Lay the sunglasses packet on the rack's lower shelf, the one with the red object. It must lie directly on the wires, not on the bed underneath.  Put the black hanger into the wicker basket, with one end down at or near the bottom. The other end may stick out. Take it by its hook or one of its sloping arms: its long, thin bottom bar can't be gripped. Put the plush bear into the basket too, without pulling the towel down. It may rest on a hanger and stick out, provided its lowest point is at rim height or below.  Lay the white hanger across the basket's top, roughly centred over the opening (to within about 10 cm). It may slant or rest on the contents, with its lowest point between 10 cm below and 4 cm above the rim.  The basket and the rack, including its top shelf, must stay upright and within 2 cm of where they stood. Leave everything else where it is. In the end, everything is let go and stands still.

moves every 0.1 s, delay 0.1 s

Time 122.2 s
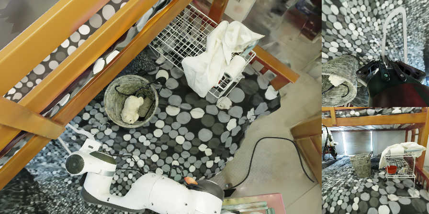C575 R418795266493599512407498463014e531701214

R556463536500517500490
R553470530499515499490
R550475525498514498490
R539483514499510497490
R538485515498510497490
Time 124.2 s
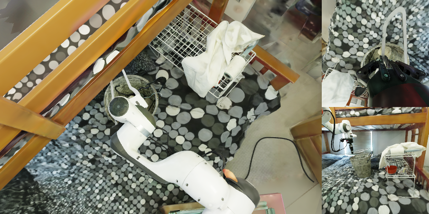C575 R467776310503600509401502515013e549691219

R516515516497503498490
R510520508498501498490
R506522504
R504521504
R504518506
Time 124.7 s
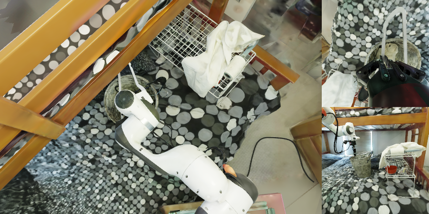C575 R471782314505600506402504519013e549694223

R505513506
R505511505
R505509504
R504510503
R505510503
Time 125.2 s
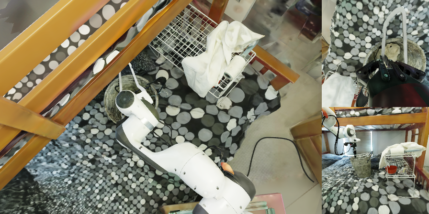C575 R471787315505600506402504519013e548695224

R505510502
R505510502
R505509502500500499522
R505507502500500499522
R505506502500500499522
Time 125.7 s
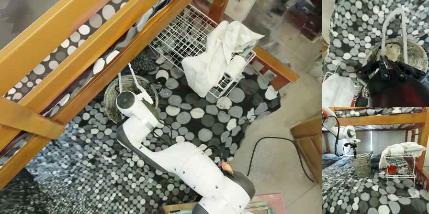C575 R471789315505600506402504519022e548696224

R505504502500500500513
R505502502
R504502502
R503501501
hold
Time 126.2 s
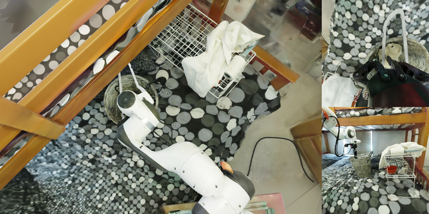C575 R472790316506600506402504519035e548696225

hold
hold
hold
hold
hold
R500499499
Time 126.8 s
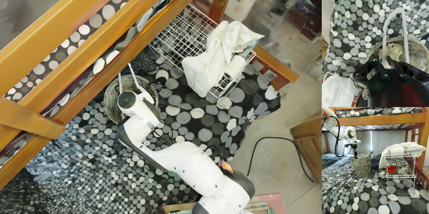C575 R472791316505600506402504519035e548696225

R500499499
R500499499
R500499499
R501499499
hold
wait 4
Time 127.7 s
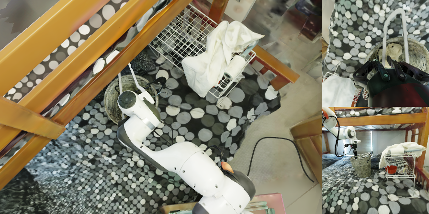C575 R473790315505600506402504519035e548696224

hold
R500484500
R500469499
R508456492500500500512
R517448484499500499512
R529448473499500498531
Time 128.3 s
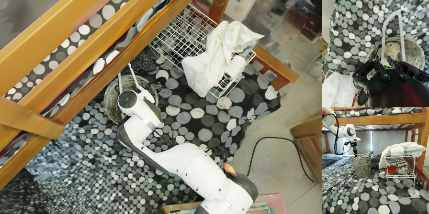C575 R473783315504600507402502518042e550693222

R539452464498500498521
R546457456498500497539
R549459453498500497530
R537472463498500498520
R524485474498500498511
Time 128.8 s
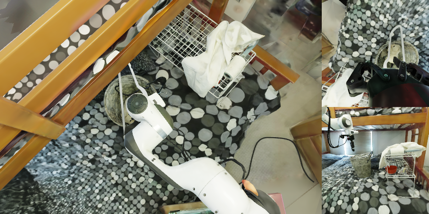C575 R486764304504600508402502518087e559682210

R513496485
R507503492498500498500
R503504496
R501502499
hold
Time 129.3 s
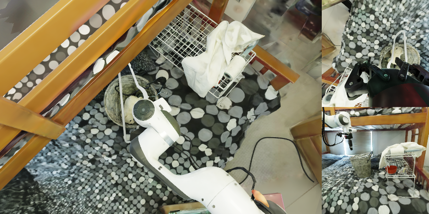C575 R489763300505600507402503518088e563679204

hold
hold
R498498501
R498498501
R498498502
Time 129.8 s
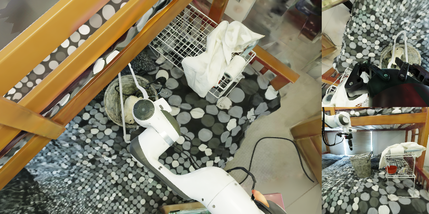C575 R490763300505600506402504518088e563679204

R498500502
R498501502
R499502502
R499502501
hold
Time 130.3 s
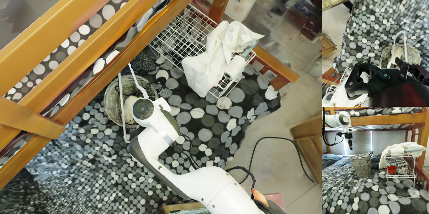C575 R489762300505600506402504518088e563679205

hold
hold
hold
hold
hold
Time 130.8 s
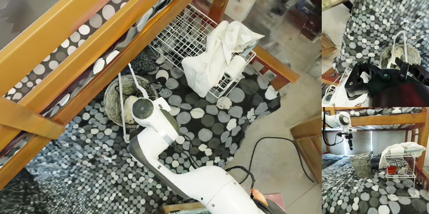C575 R489763300505600506402504518088e563679205

hold
hold
hold
hold
hold
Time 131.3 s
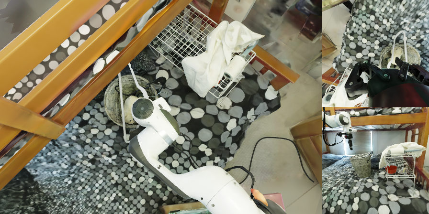C575 R489763300505600506402504518088e563679205

hold
hold
hold
hold
hold
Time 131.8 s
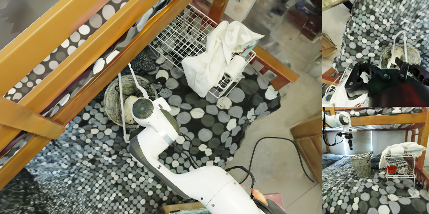C575 R489763300505600506402504518088e563679205

done
